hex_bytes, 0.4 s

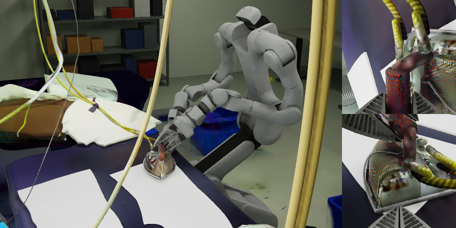R -18 810 1680, -22 50 -84, -97 0 26, 0. L -50 729 1574, -75 61 -26, 63 77 -1, 31. Camera 826, 0 34 94, 100 0 0

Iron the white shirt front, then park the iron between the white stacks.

800800800800800800FFF64980880D7AD6B478BFFF
